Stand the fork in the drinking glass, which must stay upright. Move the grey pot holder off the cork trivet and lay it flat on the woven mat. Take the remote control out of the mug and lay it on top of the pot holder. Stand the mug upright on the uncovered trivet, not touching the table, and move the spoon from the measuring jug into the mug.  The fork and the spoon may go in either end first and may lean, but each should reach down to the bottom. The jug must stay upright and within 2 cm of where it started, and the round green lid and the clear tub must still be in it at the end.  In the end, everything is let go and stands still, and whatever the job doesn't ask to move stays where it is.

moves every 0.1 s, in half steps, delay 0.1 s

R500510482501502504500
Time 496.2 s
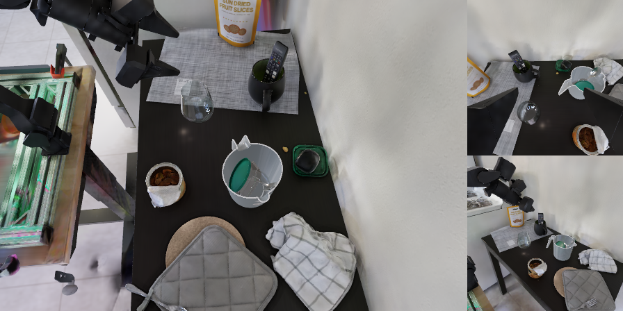C563 R474599354578563508508503400086

R498518464502506506500
R497536433505510512493
R496546413506514513493
R494558393507518517490
R496562389507518520500
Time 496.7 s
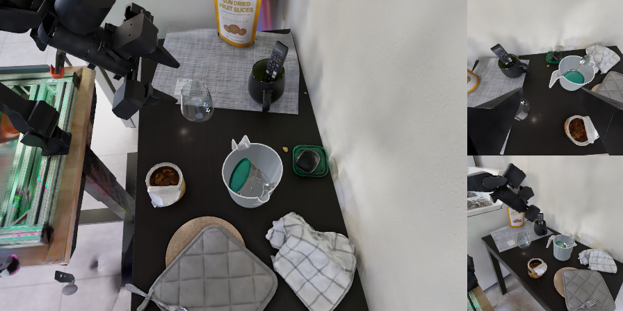C563 R473608336572570504497508400076

R495562382508518522491
R496560384509518519500
R496556384507518517492
R496558384507518520500
R495556382507518520493
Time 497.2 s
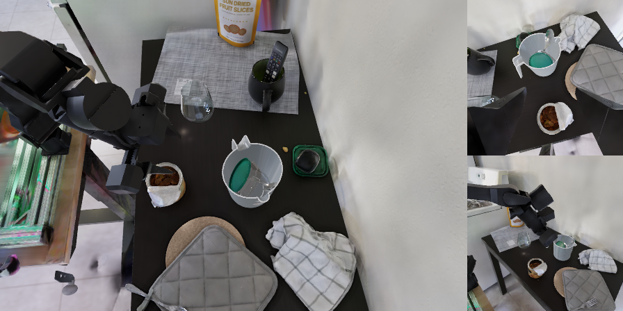C563 R472624307558581499479514403059

R496558384506518519500
R496556384504518520493
R496556384504518520500
R495554385504518520494
R495554385504518520500
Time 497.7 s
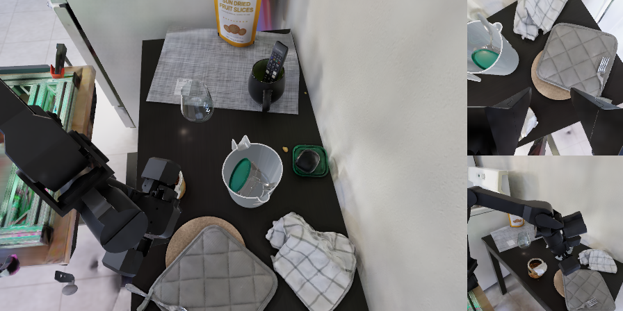C563 R471639278543590496462514408052

R496552386506516519495
R496552389506516519500
R496544405503514516500
R495536419502512514500
R498524446501508510500
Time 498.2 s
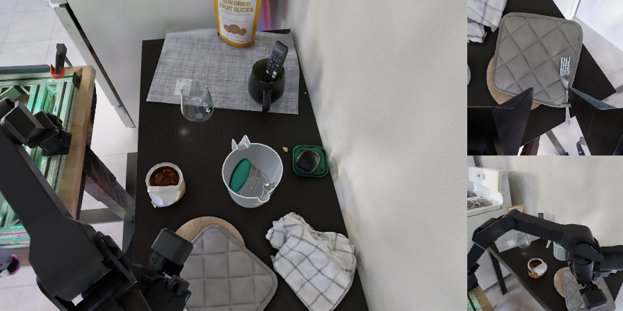C563 R470651253528596496449511414046

R499516466501506507500
R500506484
R502500496
hold
hold
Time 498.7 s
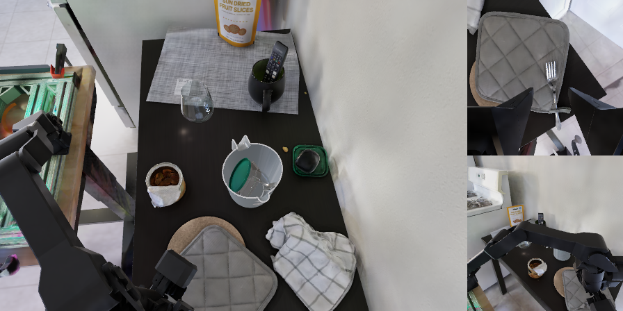C563 R469654249524597496447509416046

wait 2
R512518489496496495500
R521536479492494494500
R525560480496496495494
R526576490501498502494
R519564494
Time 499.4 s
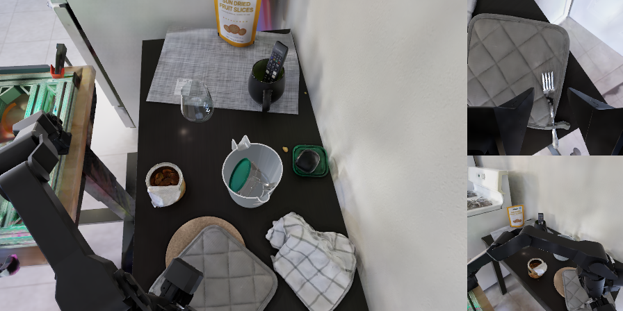C563 R474664246527596494450509414037

R514544495
R507518496499500498460
R502504499499500498460
R500500500500500500475
R500500500500500500485
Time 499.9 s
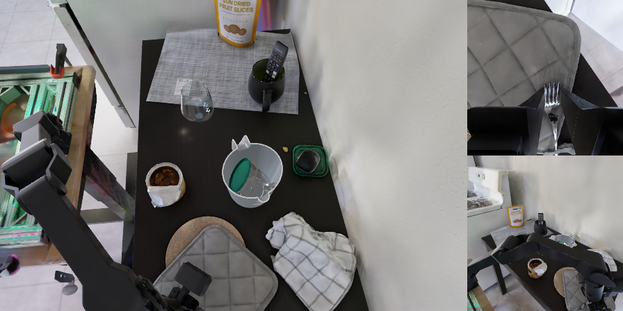C563 R475670245526596494450508414016

R502498499500500500485
R500498500500500500485
hold
hold
hold
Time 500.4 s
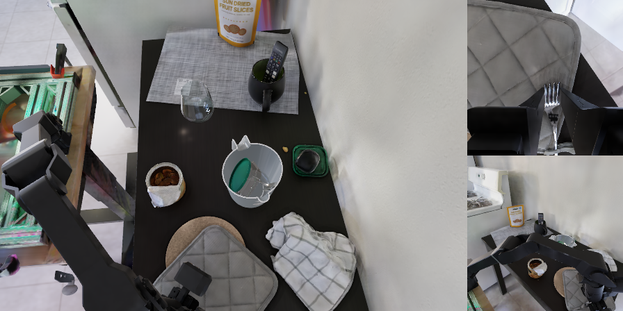C563 R475670245526596494450509414016

hold
R502476499496500495490
R506452498492500494490
R507438523489496488490
R507434550491492484490
R508434588493488480490
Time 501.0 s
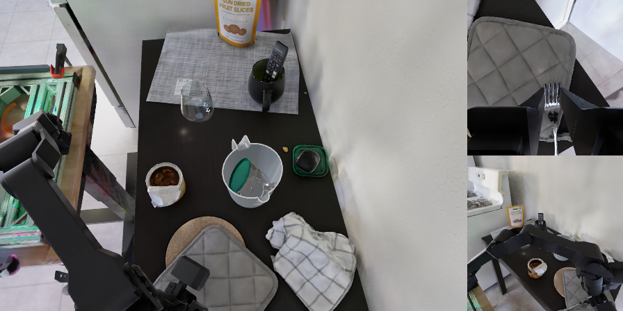C563 R476659249534594489452507412016

R508430610493484477490
R506430622492482475490
R506430625492482475490
R505430624495484476490
R505428621495484476490
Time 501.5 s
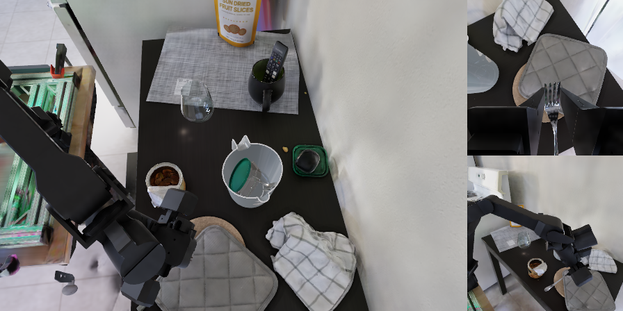C563 R479641278554584489467509406016

R505424621495482476490
R505422618495482476490
R504416616495480476490
R504412614496480474490
R504412614498480473490
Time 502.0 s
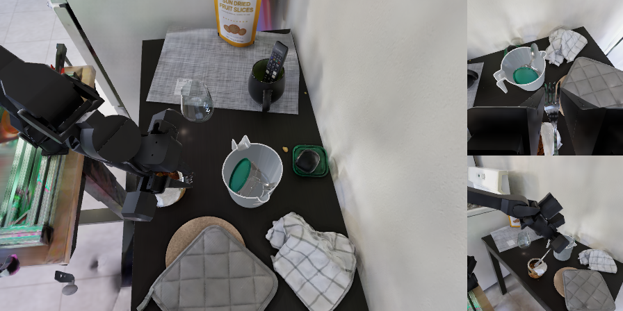C563 R480620307572569495484509402016

R504416614502480472490
R505436624504478468490
R504452632505478463490
R504476638507478462490
R504486638508480461490
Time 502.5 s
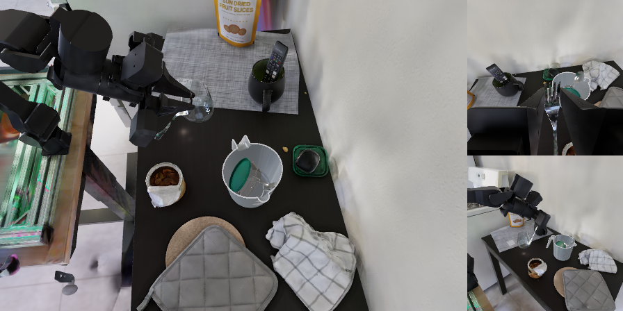C563 R482605339588545512506513401016

R505498636508480461490
R505502636508480461490
R505504618509482465490
R502502599508486469490
R503502567506492479490
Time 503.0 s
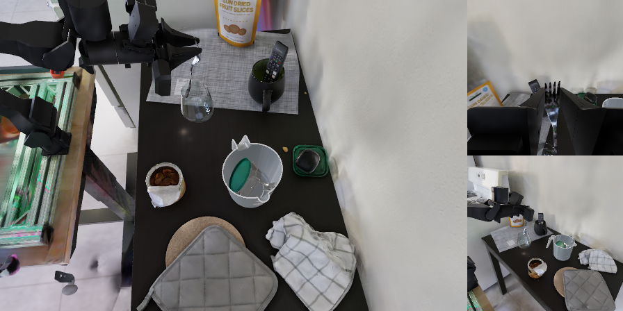C563 R483605370595515528526514405016

R501502547502494487490
R502502517
R501502507
hold
hold
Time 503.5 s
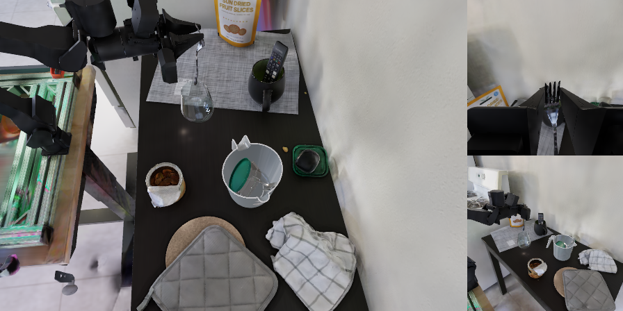C563 R484605376595509530529514405016

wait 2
R500520500500500506490
R501538502498498510490
R504568502497498508490
R503586500
R500590500
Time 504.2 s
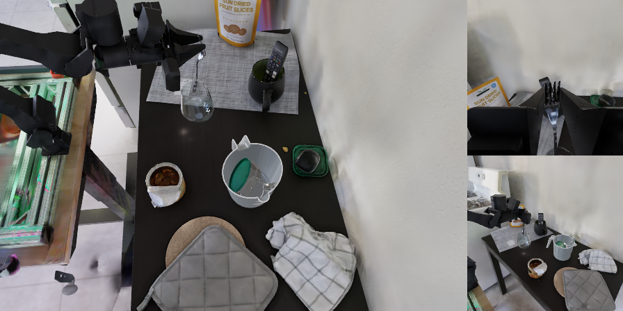C563 R484617376594514531529514405016

R501588502
R501574502
R500562500
R500544500
R500534500
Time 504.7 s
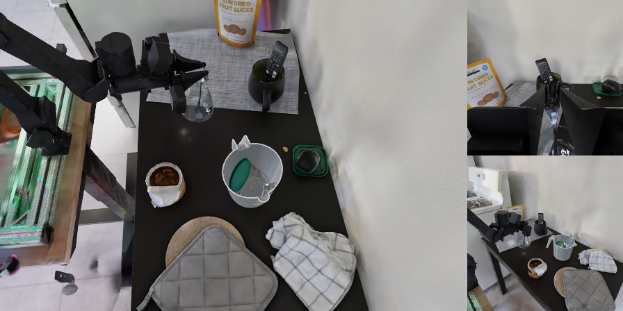C563 R484634376594514531529514405016

R500518500
R500506500
hold
hold
R500502500500500500530
R500502500500500500530
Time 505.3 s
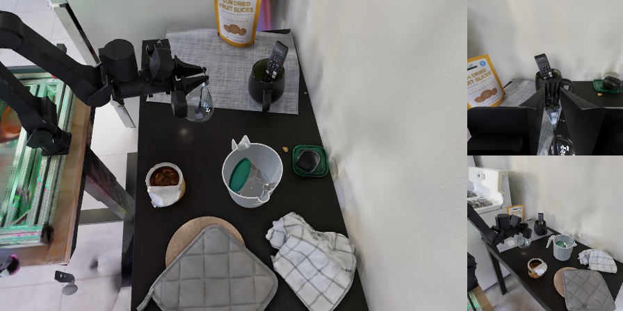C563 R484636376594514531529514405018

R482486495497500505526
R464472489496502511505
R453448486496502517500
R450434485496502520500
R463440488495500515500
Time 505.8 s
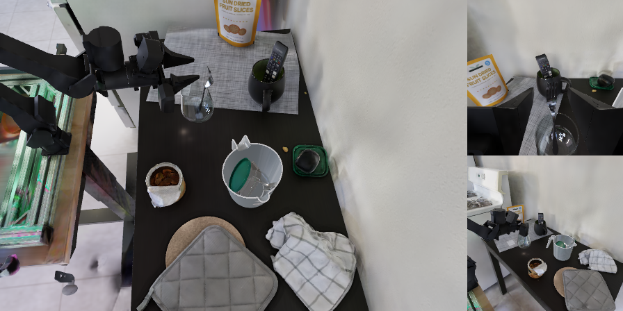C563 R476627374592524530527513405045

R476454491496500511500
R490476498
R497490500
hold
hold
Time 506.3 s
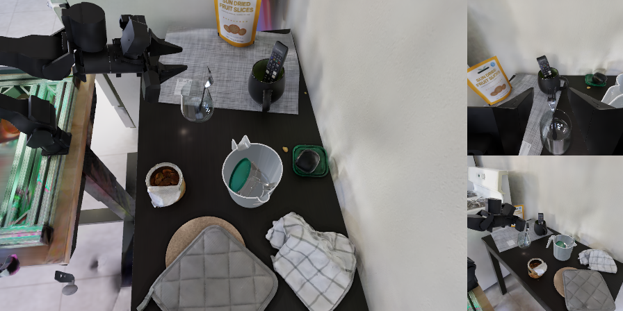C563 R473621373591529529526513404045

hold
R498506480506506500500
R495514461513512502500
R492524427524524506500
R489528406534532508500
R486534387540540510505
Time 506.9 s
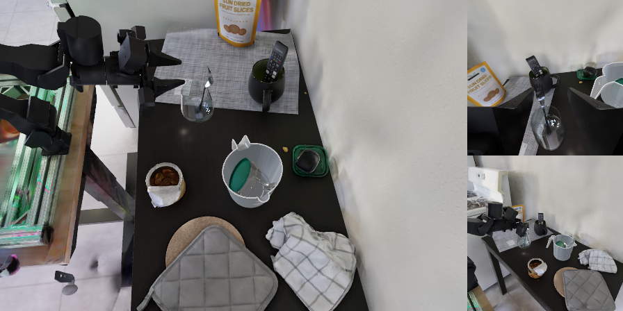C563 R471625359594529519510528404045

R484536378543542510505
R484538373543544510505
R484536373545544509500
R483534374545544509500
R481534373546544510500
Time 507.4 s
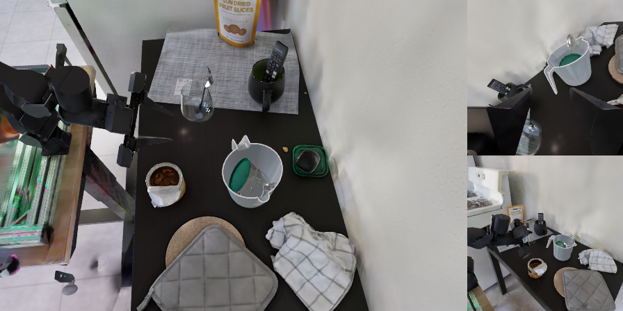C563 R467634328594535493472561426050

R481536373545544509500
R483536374545544509500
R483544377545542509500
R485548380543542507500
R485554383542542506500
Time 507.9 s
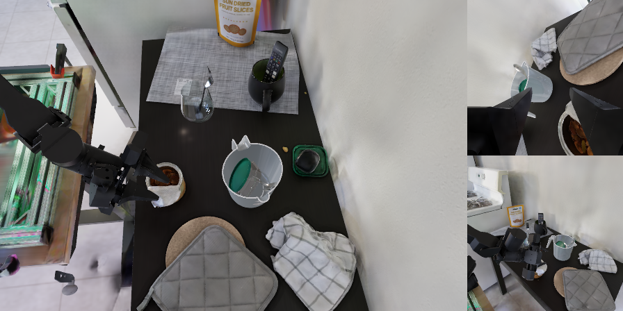C563 R462644298583549474445578470050

R486556384541542504500
R485556388541542504500
R486556393541540504500
R488548407535534504500
R490540421530530503500
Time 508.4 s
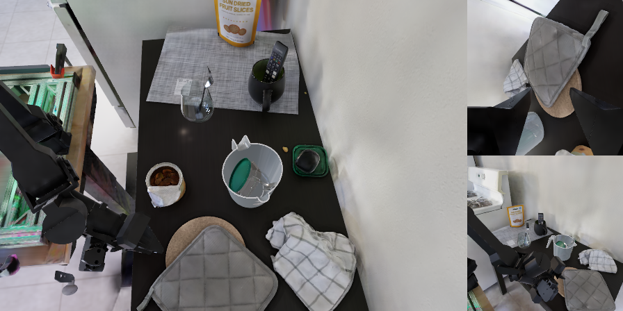C563 R459658271570563466440577519050

R494526447520520501500
R495518464513514502500
R498508483506506500500
R499502496
hold
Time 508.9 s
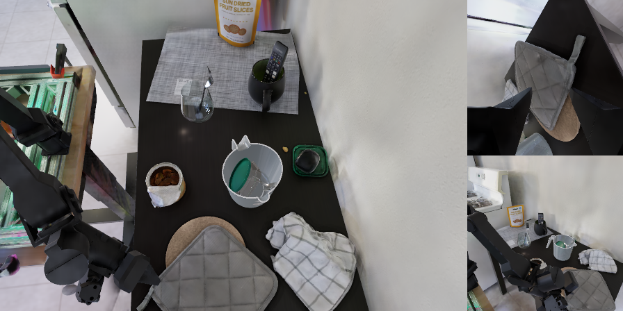C563 R458662263565567466441574533050

hold
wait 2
R503524500
R505548503500502503500
R513548499
R519536494
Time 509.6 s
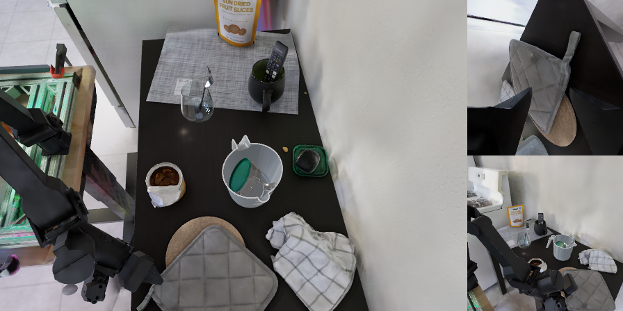C563 R459669264564568465440573534050

R521518487
R524508487
R521502487
R518500490
R509500495500500500460
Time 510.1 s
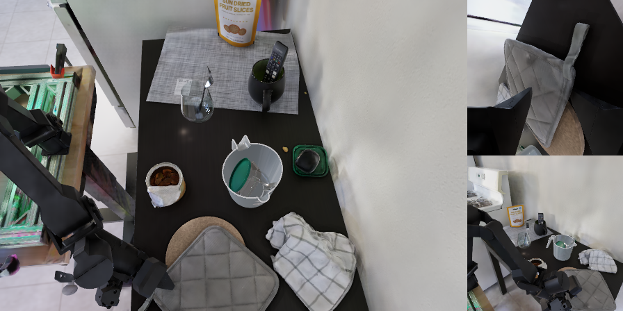C563 R464671261564568465441573533050

R503502497500500500460
R500502500500500500463
R500502500500500500485
R500502500500500500491
R498500501500500500491
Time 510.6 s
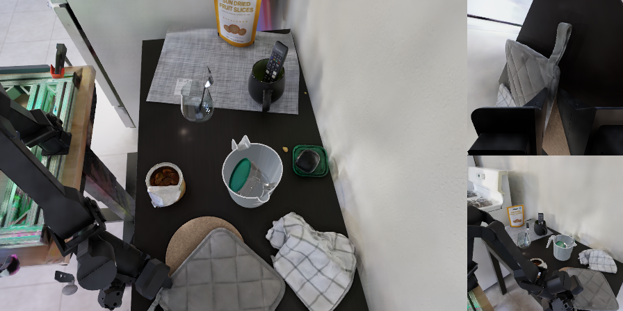C563 R464672261565568465441573533009

R498500501500500500491
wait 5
R502486499495504488491
R506472498487506476491
R507448496479510458492
R509430495474512443493
R509428495475508442494
R509430498478504445500
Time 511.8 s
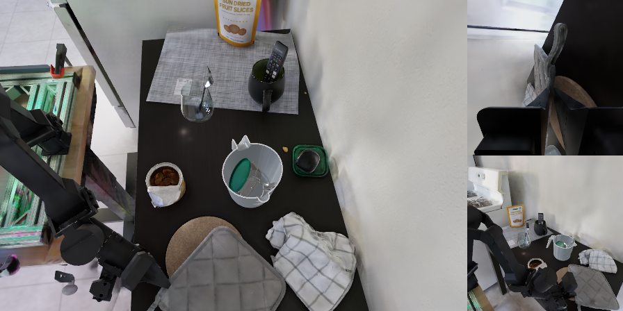C563 R466660260579534450474594523002

R507448499483502459500
R506462500488500471500
R503480500495500486500
R500492500
hold
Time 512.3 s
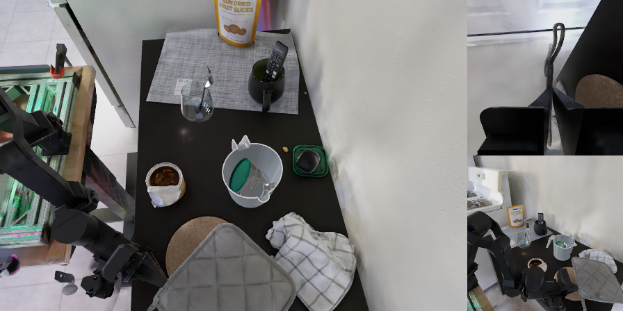C563 R467652259584513447494599515001

hold
hold
hold
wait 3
R498486515499498498499
R494474532
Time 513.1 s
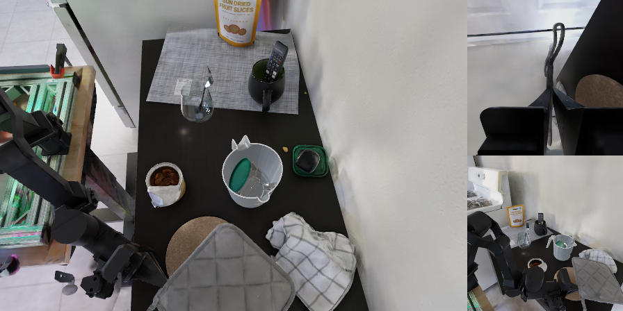C563 R467651260584512447495599515001

R486454560502494496499
R482436580502490496499
R480422595502488493499
R478416602502488493499
R476420609502486496499
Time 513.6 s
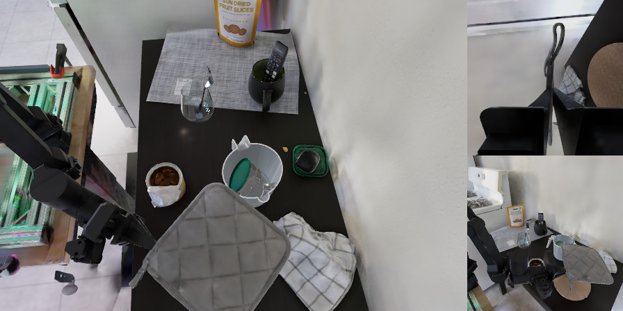C563 R463634279588508454499599515001

R474424613502486496499
R475436620502482499499
R476444625500480503499
R476464630500472506499
R477482637498468510499
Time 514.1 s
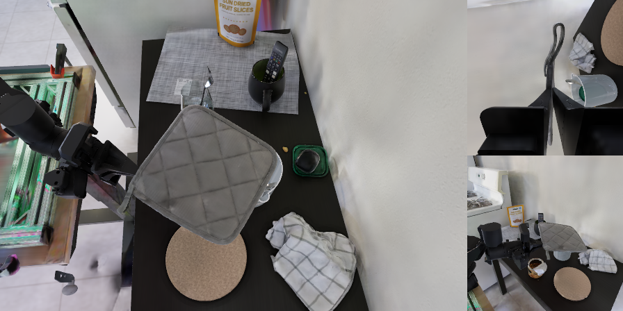C563 R457618310595508469497599515001

R474494637495464510499
R473498639494460511499
R467496635492458507499
R463492636491456502499
R460488631492456497499
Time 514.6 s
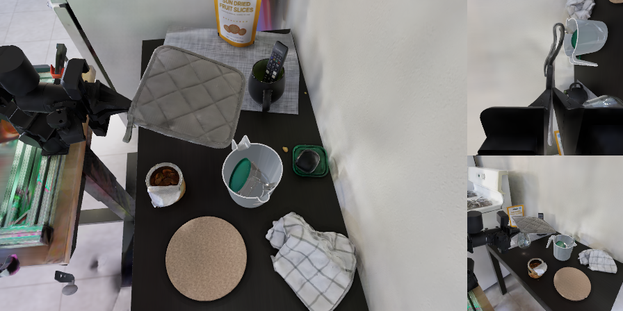C563 R450616345599513504486599506001

R459482632489452494499
R459482632489452494499
R460484631489452494499
R470500627489458496499
R482518625489464502499
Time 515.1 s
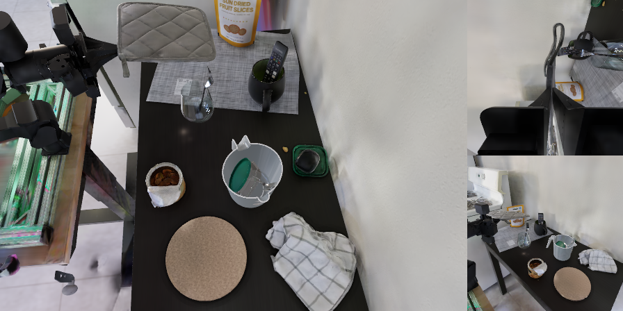C563 R440612378590509543493599492001

R503546601491478511499
R522566574490492516499
R545596545493506525499
R560610529494516529499
R556616515494518529499
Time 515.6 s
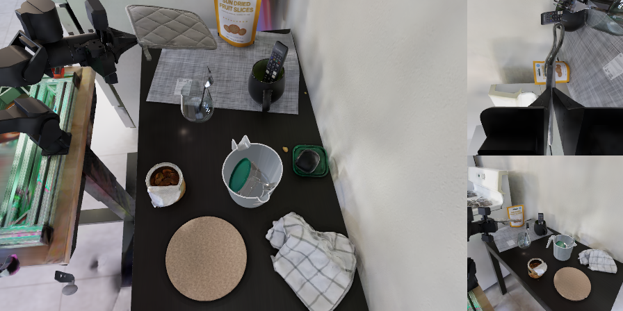C563 R447631394584529545476596483001

R545610511496516525499
R518602503494510521499
R497590497495504515499
R488578495495500512499
R486572493494500511499
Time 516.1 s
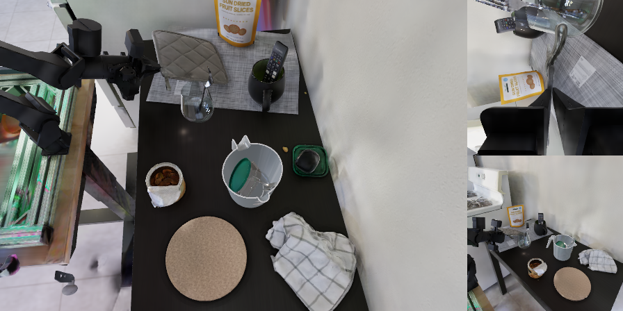C563 R451654395582544537460590482001

R488558495495500510499
R488550495495500507498
R493528498
R496512498
hold
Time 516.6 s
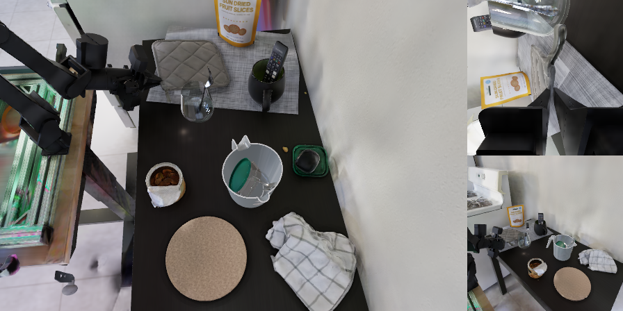C563 R449663394580548536456588481002

R499504498
R499504498
R499504498
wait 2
R500510500495498510514
R503518500492498521505
R504526502488500529508
R504526505488500529500
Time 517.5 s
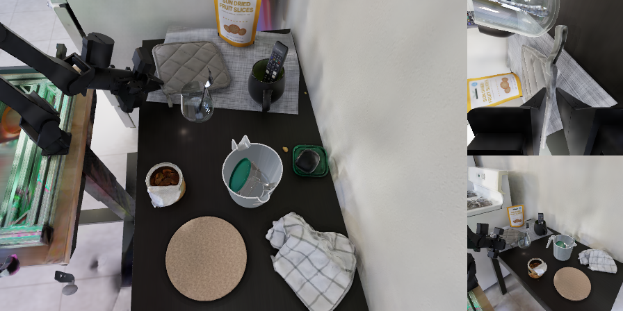C563 R449667394573560533445580475006

R497518500492500521511
R488512495495500512500
R479492492500500506511
R476476491501500502508
R485454495500500500514
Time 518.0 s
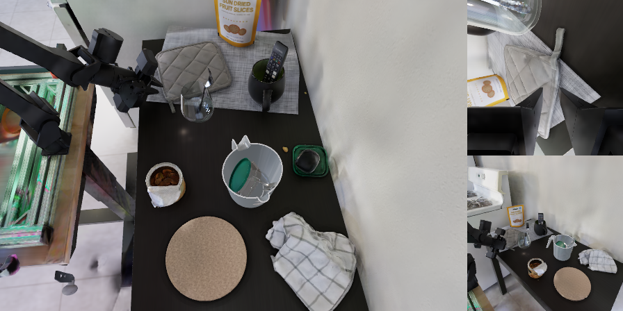C563 R445669392565570530436572471027

R495438497500500500509
R502442499502500499510
R502458499
R501478502
R501488502
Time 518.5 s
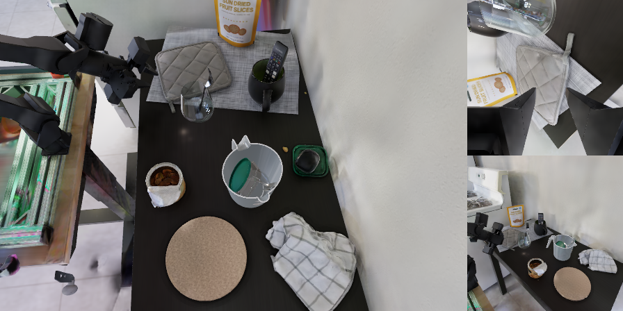C563 R444658392565570530436572471039

hold
R503496500
R501498502
R501496502
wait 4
R515484502492492497500
R532468504485486492500
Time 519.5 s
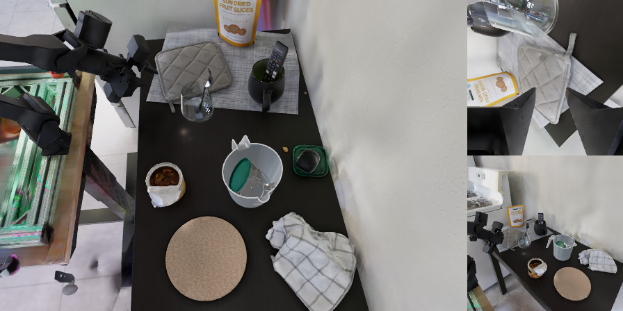C563 R445657392565569530437572470039

R561440505471472485507
R578422506460462479507
R590408509455454476508
R593408509452452476500
R599414506451454474508
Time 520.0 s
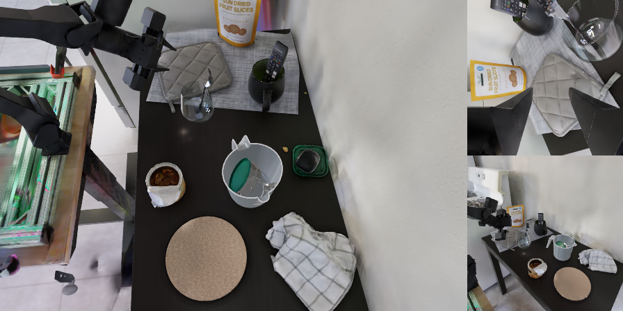C563 R465638394567568530466564432050

R597422508452454473505
R599442501454454471507
R601454497455456467500
R601478494457456463507
R601494491459456462500
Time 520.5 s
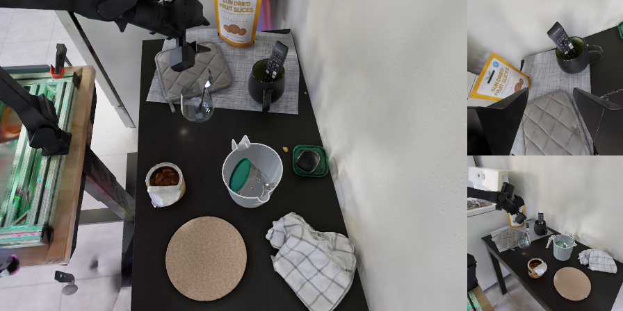C563 R490625394571562533513535407061

R603518484462456459506
R602532480462456456500
R593536479466460461505
R583534483470464465500
R559524488479476476500
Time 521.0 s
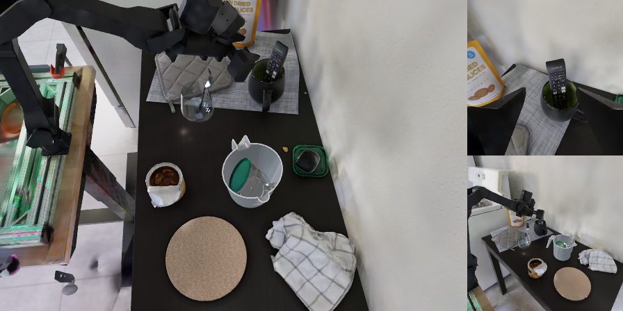C563 R515632390575549545553497415068

R540518491485484483500
R517508498493492492500
R506502500
hold
hold
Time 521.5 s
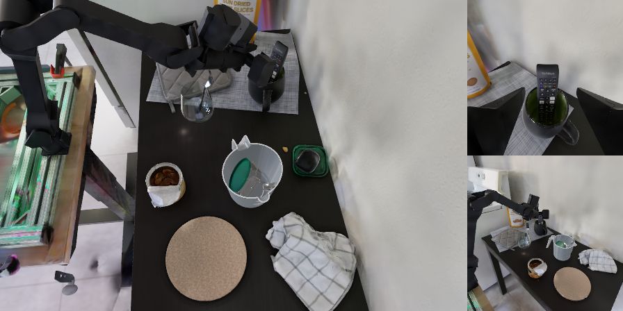C563 R520634389575546548559488420068

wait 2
R516510512
R531522523
R543530531503500500500
R549530532
R542524527500500500495
R531518520500500500495
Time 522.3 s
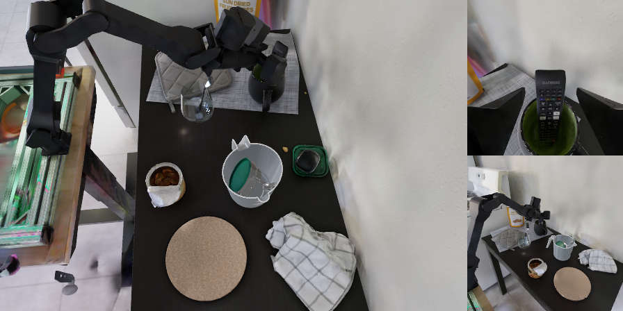C563 R529640396575545549559489420067

R515510511500500500460
R505506503500500500461
R502500499500500500472
R502500499500500500486
R500500497500500500486
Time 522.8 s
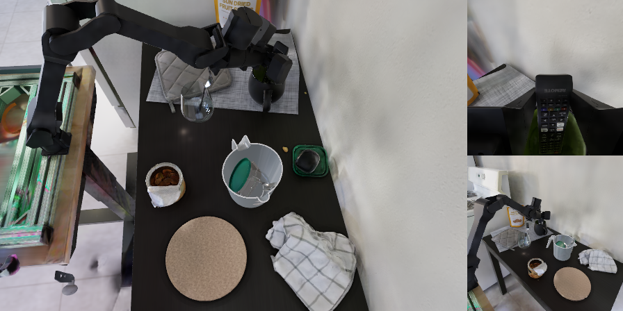C563 R531642397574546549559489420037

R500502497498500501486
hold
hold
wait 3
R500478500
R498458504
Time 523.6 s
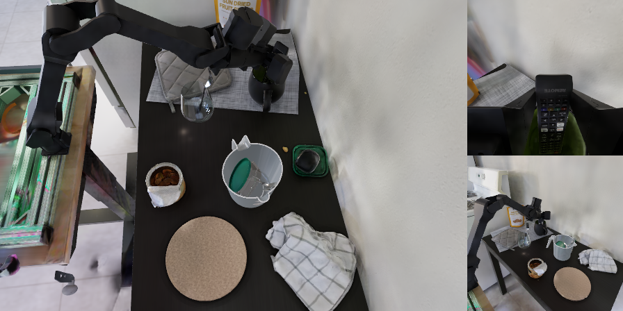C563 R531642397574547549559489420037

R498420504
R498396507
R497394508
R495402507
R485434510494494502490
